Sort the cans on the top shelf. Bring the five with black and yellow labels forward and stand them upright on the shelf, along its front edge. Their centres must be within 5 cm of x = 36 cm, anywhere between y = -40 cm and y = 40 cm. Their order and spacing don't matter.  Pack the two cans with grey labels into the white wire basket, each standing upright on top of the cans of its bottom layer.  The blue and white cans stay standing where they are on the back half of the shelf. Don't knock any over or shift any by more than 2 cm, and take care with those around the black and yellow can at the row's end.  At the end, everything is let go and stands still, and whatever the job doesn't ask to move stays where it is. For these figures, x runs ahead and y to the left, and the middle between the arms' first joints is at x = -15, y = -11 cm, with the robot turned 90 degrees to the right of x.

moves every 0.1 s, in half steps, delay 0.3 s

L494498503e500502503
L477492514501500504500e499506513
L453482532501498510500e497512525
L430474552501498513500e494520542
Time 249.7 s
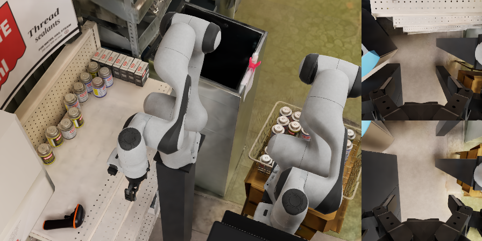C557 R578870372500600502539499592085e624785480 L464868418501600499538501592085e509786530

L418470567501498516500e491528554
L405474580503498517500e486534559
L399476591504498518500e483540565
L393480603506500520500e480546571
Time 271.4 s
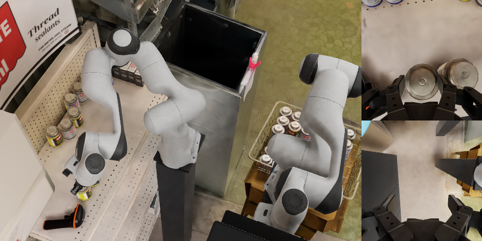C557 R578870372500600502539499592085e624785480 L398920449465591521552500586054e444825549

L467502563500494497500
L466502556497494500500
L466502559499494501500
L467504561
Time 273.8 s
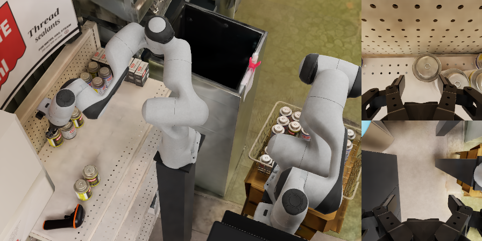C557 R578870372500600502539499592085e624785480 L362913510463592516538500592054e479835572

L490502513
L491502514
L496502507
hold
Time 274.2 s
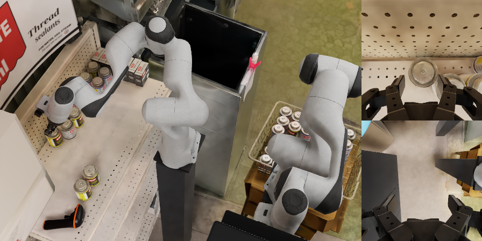C557 R578870372500600502539499592085e624785480 L361913512463592516538500592054e479836572

hold
hold
hold
hold
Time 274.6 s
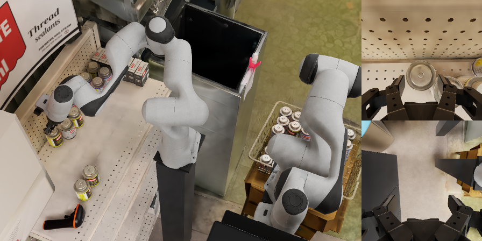C557 R578870372500600502539499592085e624785480 L361914513463592515538500592054e479836572

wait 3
L496512501
L491524503
L489528503
L490520501
L493510501
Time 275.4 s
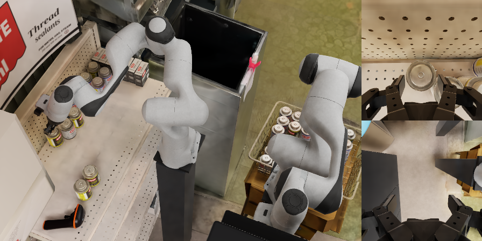C557 R578870372500600502539499592085e624785480 L360916514463592515538500592054e479837572

L496510501
L494514500
L492516500
L492514500
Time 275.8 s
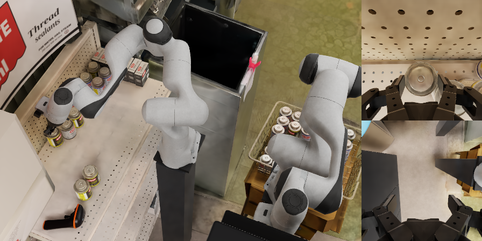C557 R578870372500600502539499592085e624785480 L359920514463592515538500592054e477839572

L496506501
hold
hold
hold
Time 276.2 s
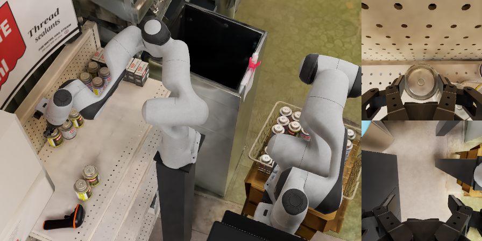C557 R578870372500600502539499592085e624785480 L358922514463592515538500593054e476840572

L500500500500500500472
L500500500500500500472
L500500500500500500475
L500500500500500500485
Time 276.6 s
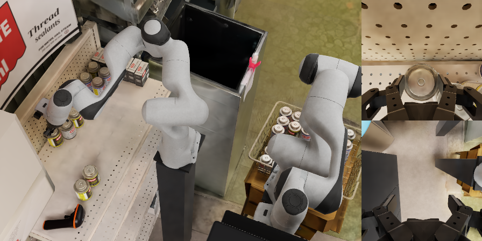C557 R578870372500600502539499592085e624785480 L358922514463592515538500592046e476840572

L500502500500500500486
L500502500500500500486
L507486490500500500486
L513470482
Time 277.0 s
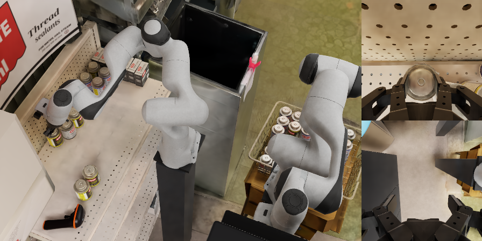C557 R578870372500600502539499592085e624785480 L358922514463592515538500592040e476840572

L531464463500510500490
L543468458501520501490
L553480451503528500490
L551482452500530500490
L551482458501530499490
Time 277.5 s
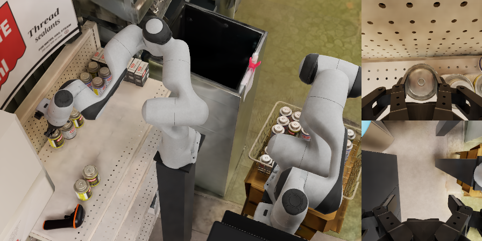C557 R578870372500600502539499592085e624785480 L363917508464592517544501590040e476837572

L554484458501530501490
L560488464503532500490
L561488465501530501490
L562492469500530500490
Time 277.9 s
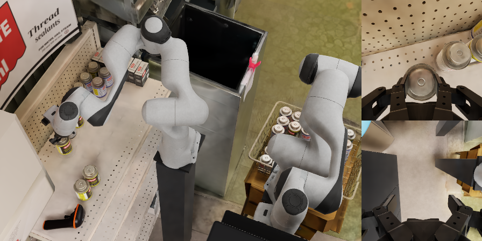C557 R578870372500600502539499592085e624785480 L375915499469592525563500577040e474832569

L564494471500530500490
L565498472501532499490
L562498472503532500490
L562500472501530501490
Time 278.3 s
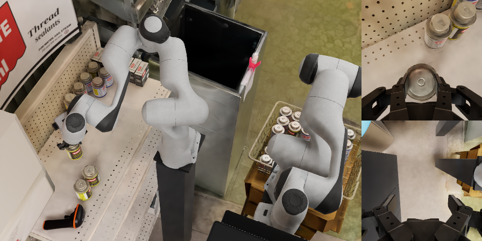C557 R578870372500600502539499592085e624785480 L388915492475592531579500561040e471828567

L561502473501528501490
L537500486500516500490
L528502489501512499490
L526504489500514500490
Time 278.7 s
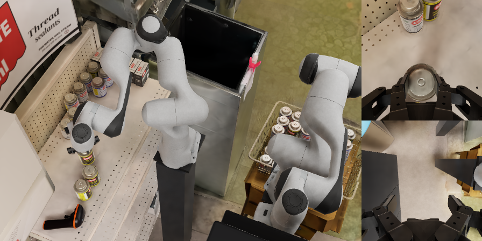C557 R578870372500600502539499592085e624785480 L401916487483592536591500542040e468825565

L534506486501514499490
L523504486501510501490
L513504493
L510508496
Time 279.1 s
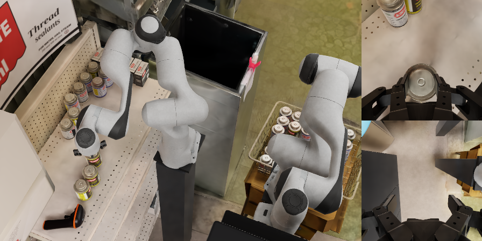C557 R578870372500600502539499592085e624785480 L408917484487592538594500533040e467825564

L511510494
L509508494
L504504496
L503506497
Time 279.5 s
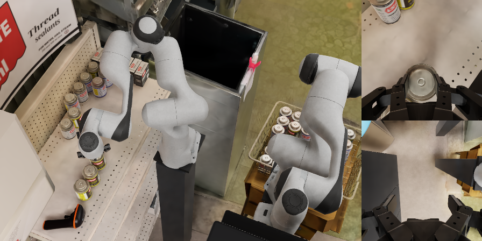C557 R578870372500600502539499592085e624785480 L411919483488592538595500531040e465824563

L500508497
L500508497
L497502497
hold
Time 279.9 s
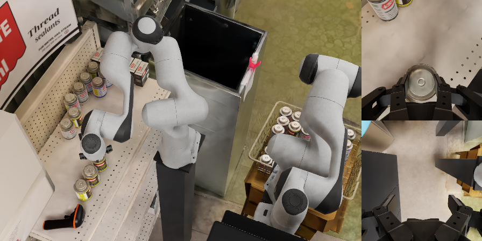C557 R578870372500600502539499592085e624785480 L412921483488592538595500531040e464824563

L497498500
L497498500
L497498500
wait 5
L499498499500498500514
L500498500500498500514
L500500500500500500514
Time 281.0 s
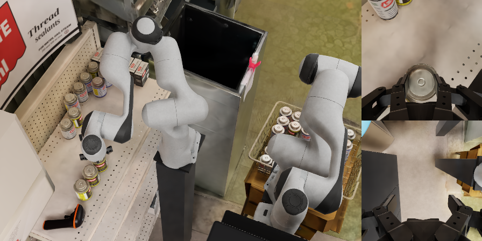C557 R578870372500600502539499592085e624785480 L412921482487591538595500531040e464824562

L501502501501500499506
L499472507
L493442513
L481444535499490499500
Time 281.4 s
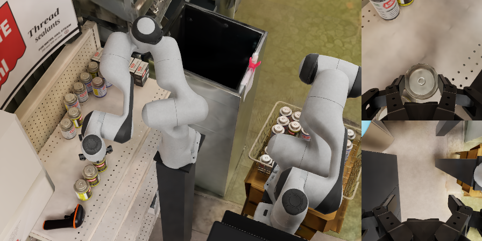C557 R578870372500600502539499592085e624785480 L412921482487591538595500532054e465824563

L477472554499478499500
L473498563497472500500
L471502559497470503500
L469502559499470501500
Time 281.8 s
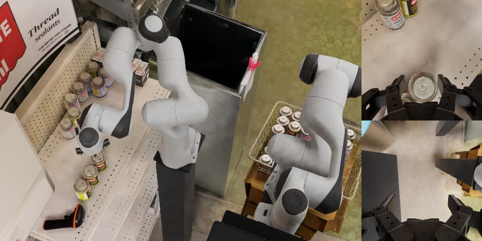C557 R578870372500600502539499592085e624785480 L408912489485591538592499539054e473824565

L467504558500470500500
L467504558499470501500
L469504556499470501500
L470504558497470500500
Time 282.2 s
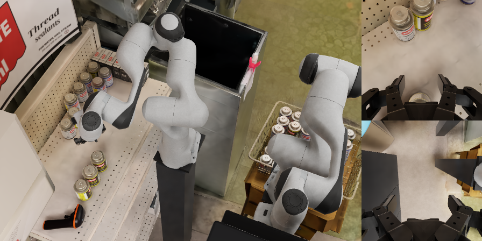C557 R578870372500600502539499592085e624785480 L402912501477591534582499558054e490830571

L469504559500470500500
L464504558499470501500
L466504556499470501500
L467504558497470500500
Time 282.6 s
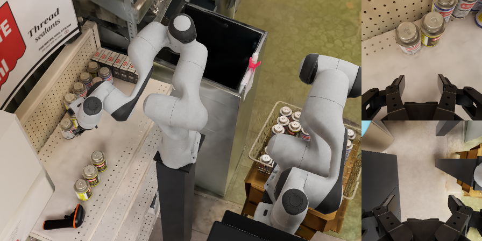C557 R578870372500600502539499592085e624785480 L395912513470591528567499574054e503835573

L469504559500472500500
L470504552499474501500
L473502541499478501500
L480502534499482501500
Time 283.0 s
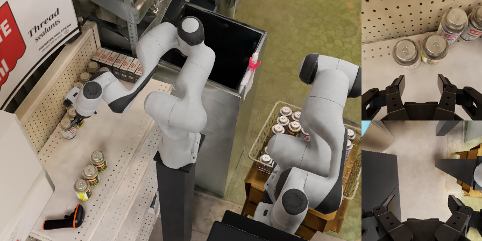C557 R578870372500600502539499592085e624785480 L388913526465592520550500587054e512839573

L489502520500490500500
L490502513
L490502513
L489502517
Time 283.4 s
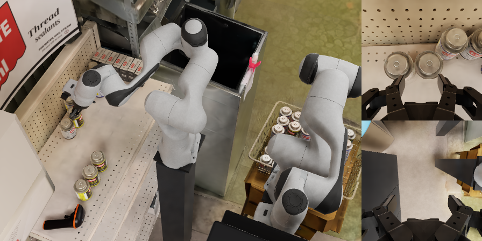C557 R578870372500600502539499592085e624785480 L384913533463591516539500592054e515842573

L491502514
L493500510
L493500510
L491502511
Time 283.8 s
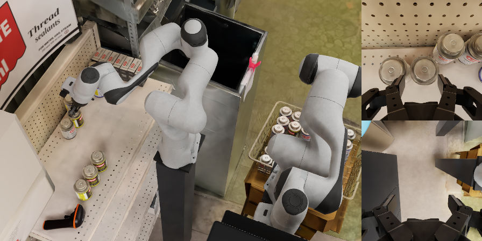C557 R578870372500600502539499592085e624785480 L383914536463591516539500592054e515842573

L491504508
L494502503
Le499494499
hold
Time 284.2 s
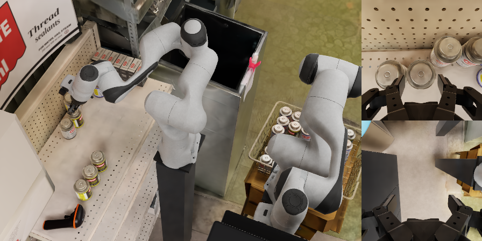C557 R578870372500600502539499592085e624785480 L381914539463591516539500592054e515843573

hold
hold
hold
hold
